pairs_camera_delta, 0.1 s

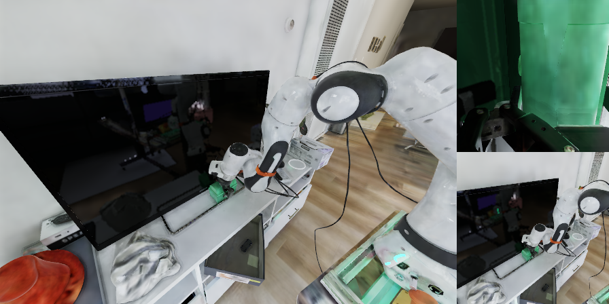R -48 205 847, -26 62 74, 59 70 -39, 87. Camera 684, 2 -84 -54

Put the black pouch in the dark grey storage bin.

position x=+6 y=-22 z=-21 rotation rx=-0.1 ry=+0.0 rz=-0.2 grip=+1
